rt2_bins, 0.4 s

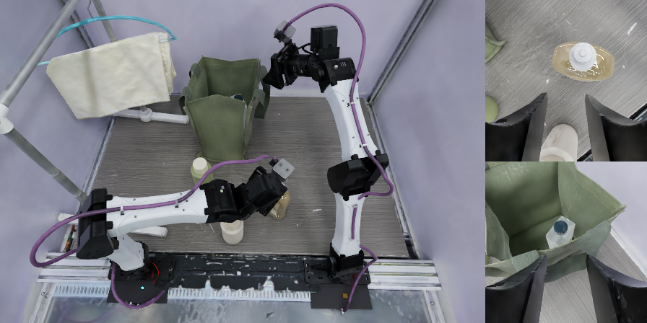R 509 -85 345, 52 77 -37, 83 -55 2, 46. L 184 -73 190, 63 -46 -62, -66 -75 -11, 45. Camera -146 -9 909, 52 0 -86, 2 -100 0

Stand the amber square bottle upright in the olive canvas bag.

0 128 127 128 128 128 128 120 130 119 140 115 125 128 123
